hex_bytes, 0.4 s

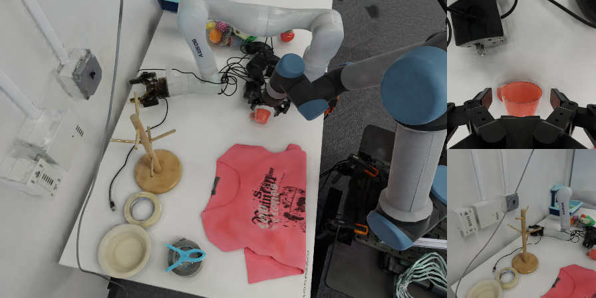R 150 981 656, -15 98 12, 96 17 -21, 78. Camera 1026, 0 89 45, 100 0 0

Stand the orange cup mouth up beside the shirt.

8017FF7F88008008008CC
